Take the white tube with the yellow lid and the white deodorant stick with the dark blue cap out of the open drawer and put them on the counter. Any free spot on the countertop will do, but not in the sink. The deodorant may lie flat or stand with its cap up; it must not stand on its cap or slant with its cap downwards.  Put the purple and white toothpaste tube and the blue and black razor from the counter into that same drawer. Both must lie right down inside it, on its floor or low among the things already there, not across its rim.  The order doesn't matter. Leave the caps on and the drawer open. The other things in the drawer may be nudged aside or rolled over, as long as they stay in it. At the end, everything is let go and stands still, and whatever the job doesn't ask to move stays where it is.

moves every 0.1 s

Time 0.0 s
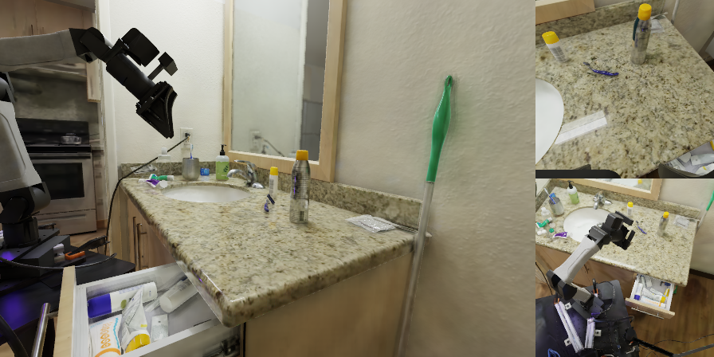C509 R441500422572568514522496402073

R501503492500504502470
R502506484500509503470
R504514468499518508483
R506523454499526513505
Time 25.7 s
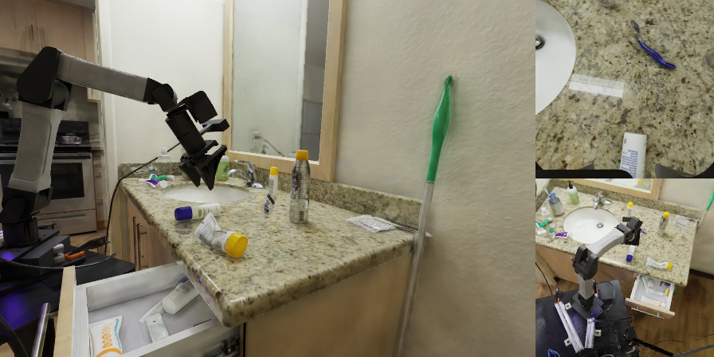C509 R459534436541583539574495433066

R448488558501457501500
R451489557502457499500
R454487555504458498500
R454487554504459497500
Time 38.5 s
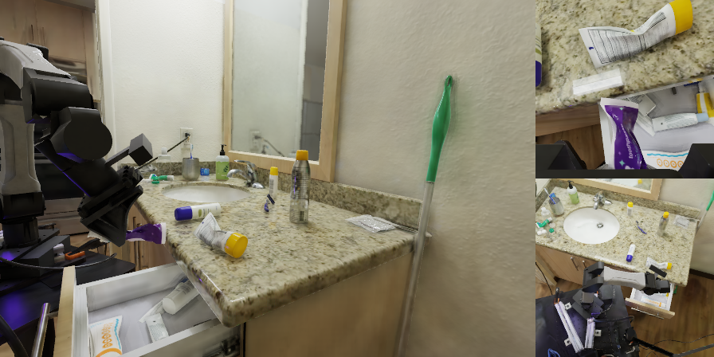C509 R437547368545581538541519411037

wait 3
R502512499
R502524500
R502540500
R501553502
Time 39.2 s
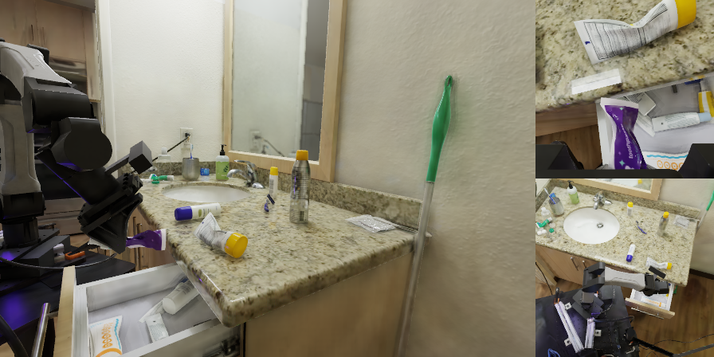C509 R436553369546581538541519411036

R503560501
R506561500
R507556499
R508551498498501498490
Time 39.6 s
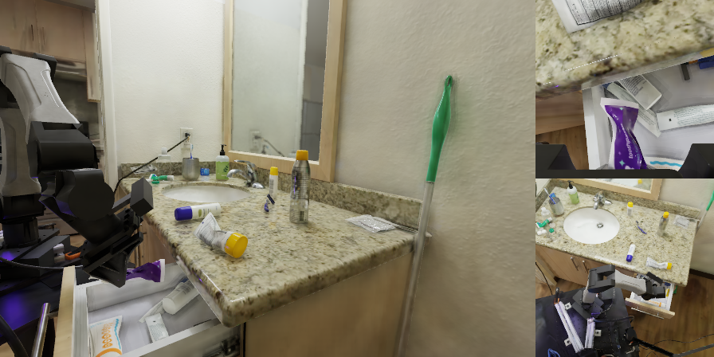C509 R435569369544581539541521411036

R508540498498501497490
R507533499498501498490
R506525501
R504522502
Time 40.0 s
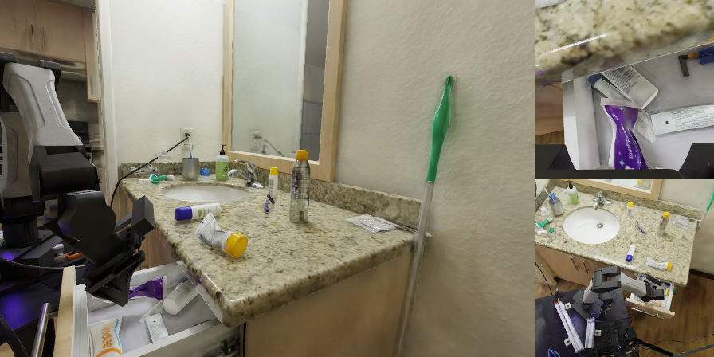C509 R437577368546580537541518411036

R502518503
R499515505
R498512505501500502516
R498511506501500502516
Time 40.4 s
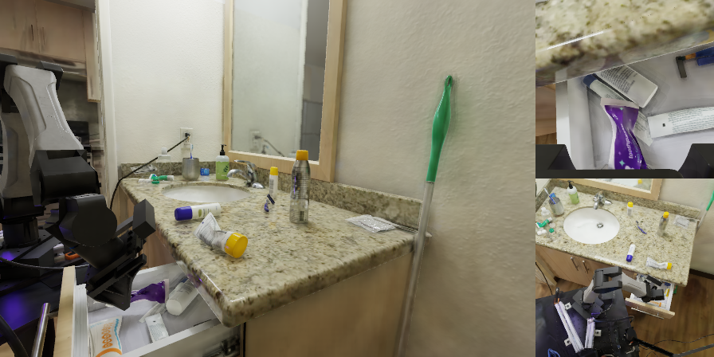C509 R438578368547580536541516410044

R497511506501500502516
R497511506
R496510506501500503500
R496508505501501503500
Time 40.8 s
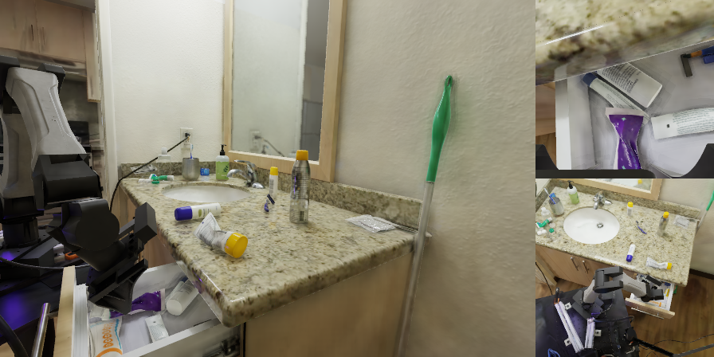C509 R437580369546580537541518411052

R498504502
hold
R500500498
hold
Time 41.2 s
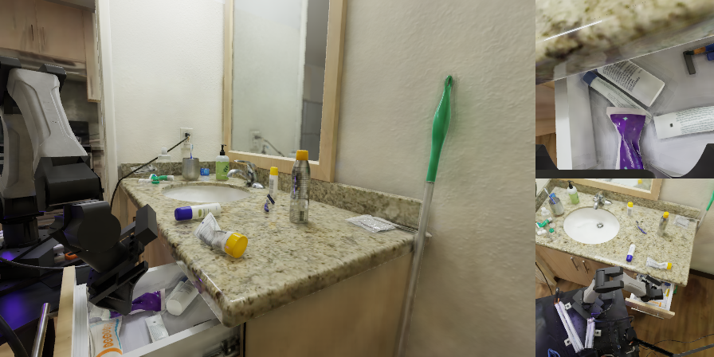C509 R437581369546581537540518410052

hold
hold
R500487500500499499500
R500475501
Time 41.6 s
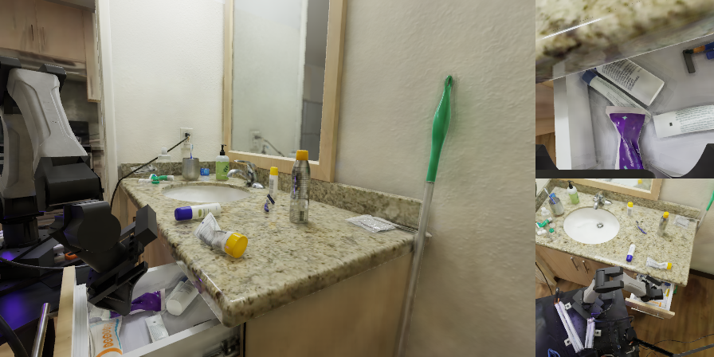C509 R437581370545581537540519410052

R501447502500497498500
R504420501499496496500
R507397501498494493500
R504390504499493493500
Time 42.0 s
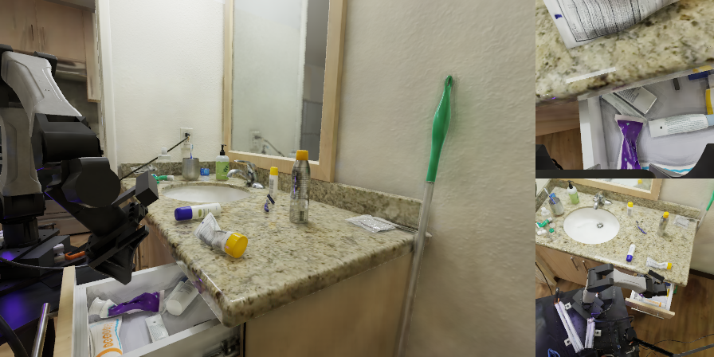C509 R440560367548580535542515411052

R503399519502490494494
R503411533505488495494
R515441554508483493500
R527463566509480489500
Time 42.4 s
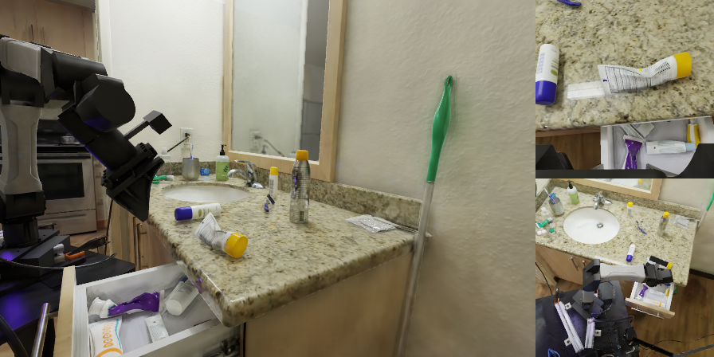C509 R446536375550577541554510416046

R538480573510478486500
R547485570510478484500
R556490566510480483500
R562493563510481483500
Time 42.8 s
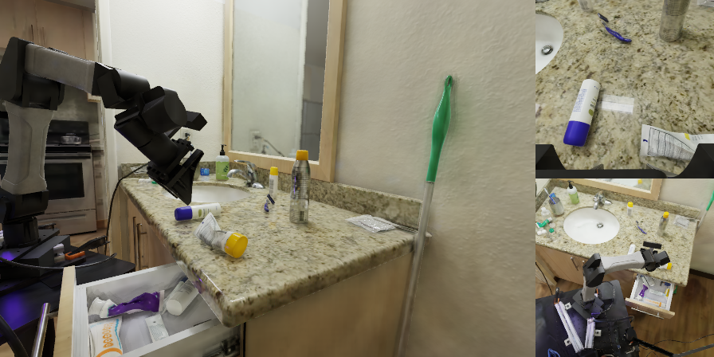C509 R459535398545568558573510432046

R565494564509482483500
R565493565508482484500
R565492565507483485500
R564494565507483486500
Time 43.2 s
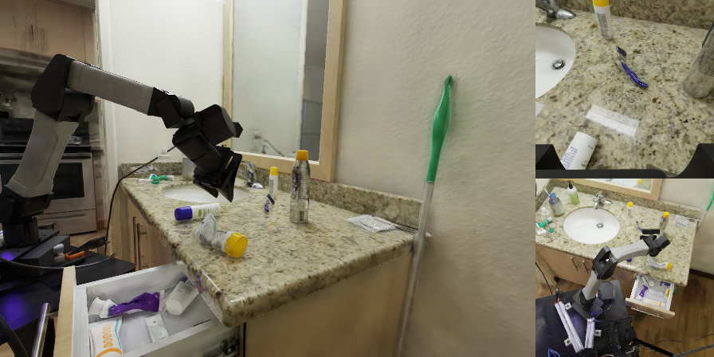C509 R479538419540559570586503448046

R556495558506485489500
R548497551506487491500
R533496537505490494500
R520495526504493497500
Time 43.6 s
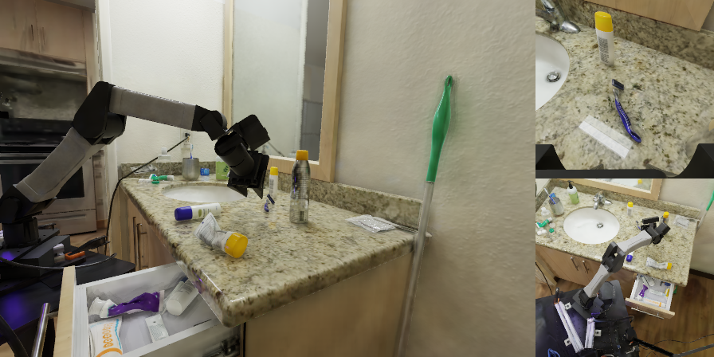C509 R496539435536553577592495460046

R506494514504495500500
R499494506503497501500
R496495502503498502500
R496496501503498501500
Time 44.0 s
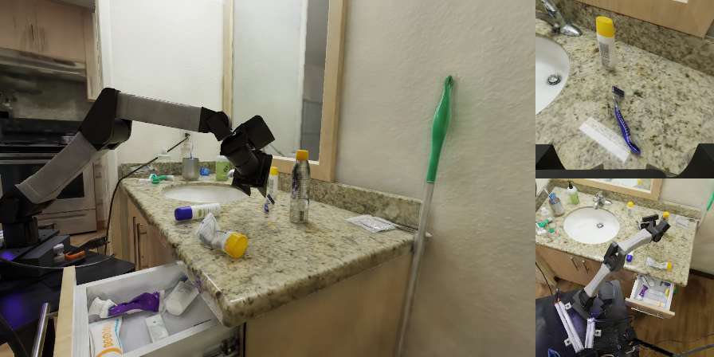C509 R497539438534553578592496462046

R497495501503498501500
R497495501503498501500
R498496501
R499498500
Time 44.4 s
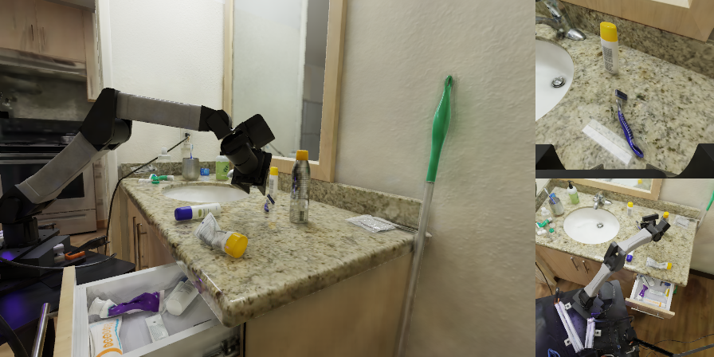C509 R496538439533551579593497463046

hold
R501501498
R501501498
R501500498
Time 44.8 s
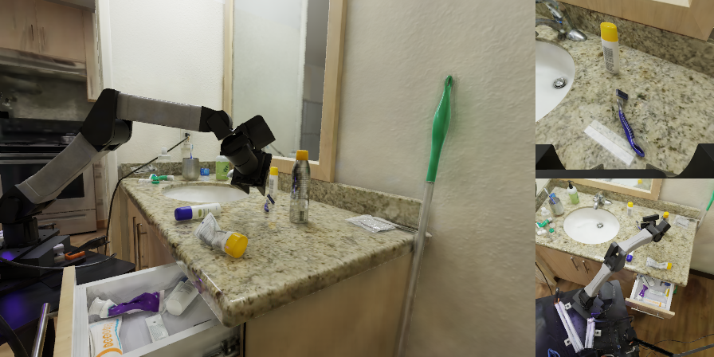C509 R496538438532551580593498463046

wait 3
R504503510
R508506519
R514512534
R519517547
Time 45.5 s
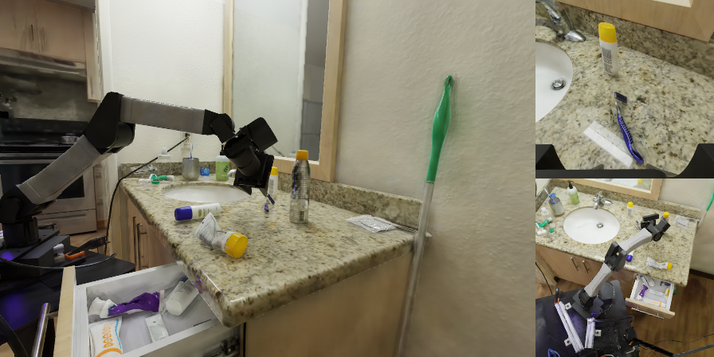C509 R498540442532550580593498464046

R518521548
R517523541
R514522524499503499500
R515520512499504498500
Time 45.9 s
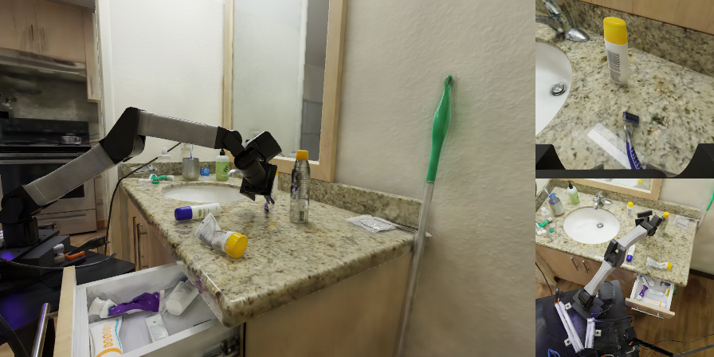C509 R501548456528551582595500467046

R514516503499504497500
R510517502499503498500
R506519502499503499500
R504521502498503501500
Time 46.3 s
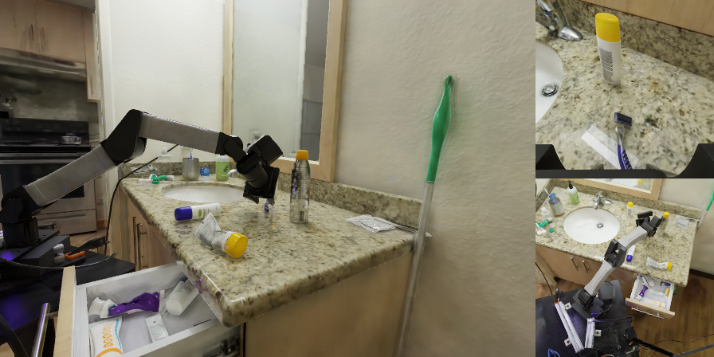C509 R503551457531549581594497466046

R503518501498503501500
R504510501
R503507501
R502507502
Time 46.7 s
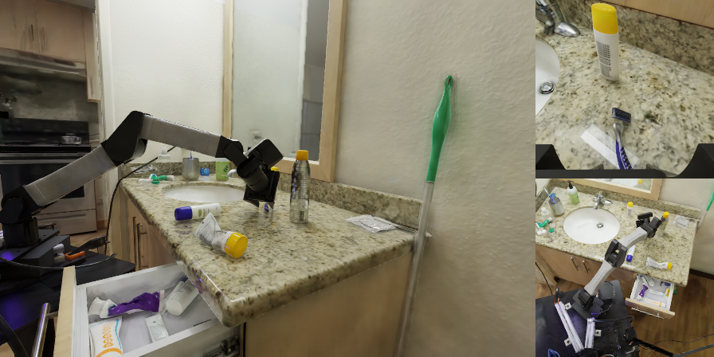C509 R503553456531550581594497466046

R501507502
R501507501
R501505500
R500505500
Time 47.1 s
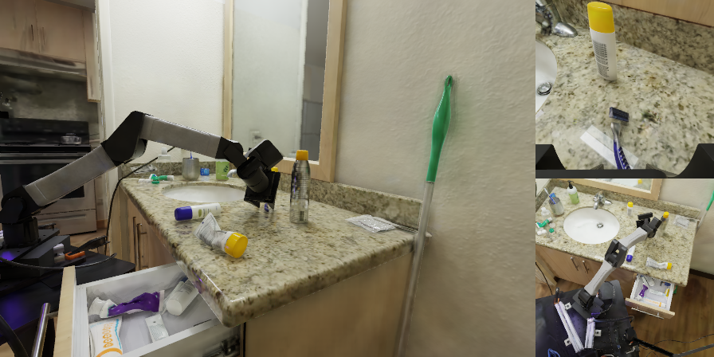C509 R504553456532549581593497464046

R500505500
R499505500
R499505500
R499505500
R499505500
R499504500
R499505500
R499504500
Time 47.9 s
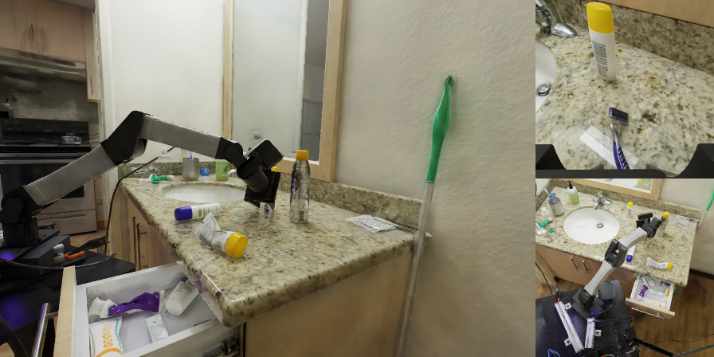C509 R504553456533549581593497464046

R499504500499500501460
R499504500499500501460
R499504499499500501467
R499504497499500501488
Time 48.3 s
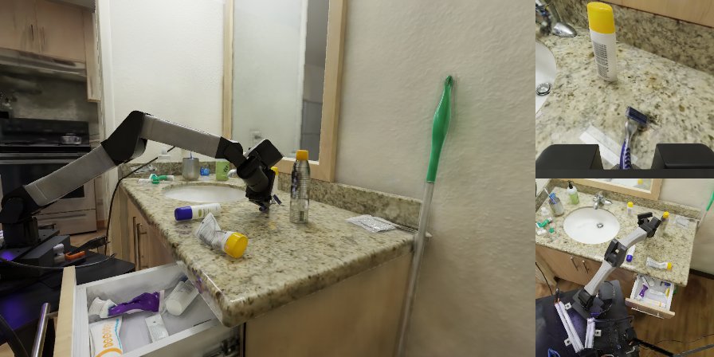C509 R504553457533550580593497464012

R499504497499500501489
R499504497499500501489
R499504497
R499504497
R499504498
R499504498
R499504498
R499504498
R499504498
R495492496
R491481495
R483465490499502501490
R475448485500504502490
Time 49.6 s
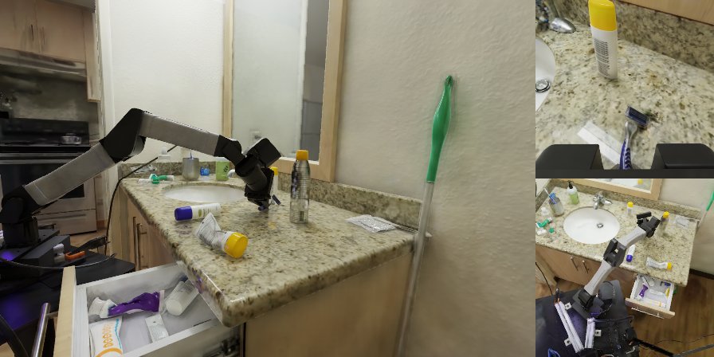C509 R502553456533553578593496463011

R468441473501514502490
R471434464503523499490
R476433453504533495490
R490431448504539489490
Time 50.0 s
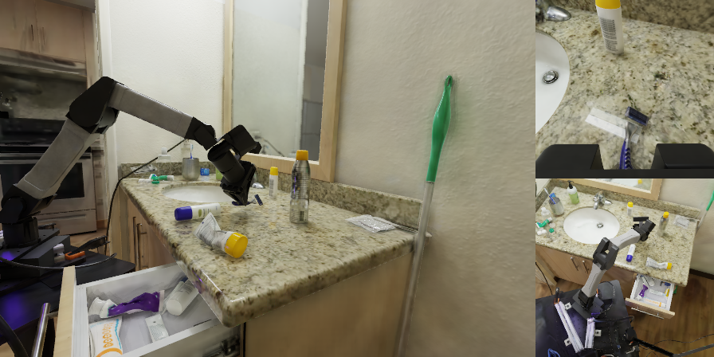C509 R486548445542563565582503443011

R495435446504542488490
R496440446504544489490
R493446446504544490490
R489450444504545492490
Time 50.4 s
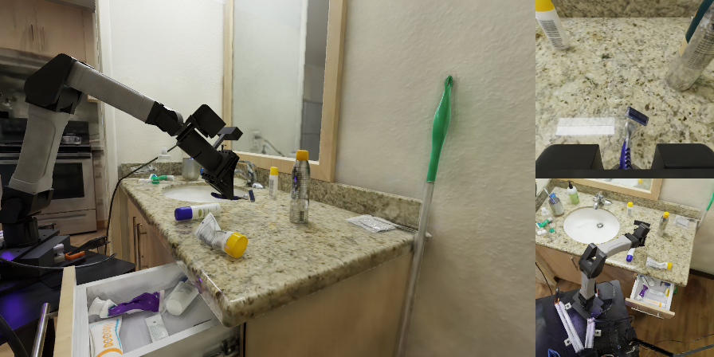C509 R478540427566566536551496414011

R487454442505544493490
R485458440506544493490
R483464438506544493490
R480470437506543494490
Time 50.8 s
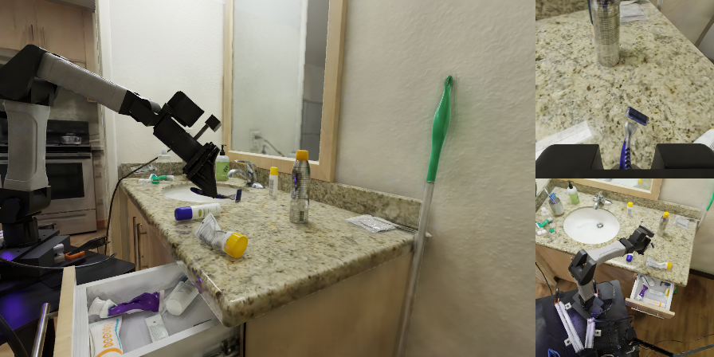C509 R471535408575566502509492401011

R479477437506542495490
R477483436507541496490
R477490435507540496490
R477494435507539496490
